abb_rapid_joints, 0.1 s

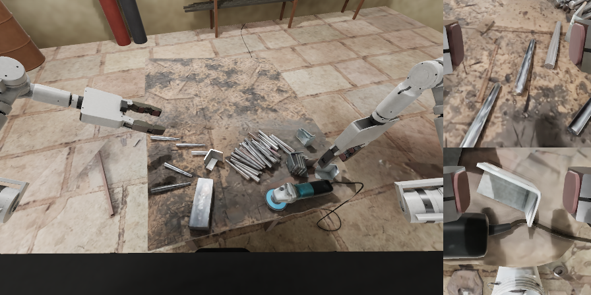R joints 144 -66 70 76 -145 118 -5, 508 -484 97, 8 0 -100, 28 -96 3, 93. L joints -126 -59 110 -78 -87 78 60, 658 272 196, 24 -78 -57, -96 -29 -1, 102. Torso joints 362. Base. Camera 65 2 812, 59 0 -81, -1 -100 0
T_ROB_R: MoveAbsJ [144.4,-66.2,70.2,76.3,-145.1,118.0,-4.5], vmax, fine, tool0;
T_ROB_R: g_MoveTo 92.9;
T_ROB_L: MoveAbsJ [-126.3,-58.6,110.3,-77.8,-86.5,77.6,60.5], vmax, fine, tool0;
T_ROB_L: g_MoveTo 102.0;
Set_torso [361.8];
Set_base [0.0,0.0,0.0];

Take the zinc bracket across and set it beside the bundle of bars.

T_ROB_R: MoveAbsJ [143.2,-67.3,72.3,78.4,-147.5,119.0,5.9], vmax, fine, tool0;
T_ROB_R: g_MoveTo 101.0;
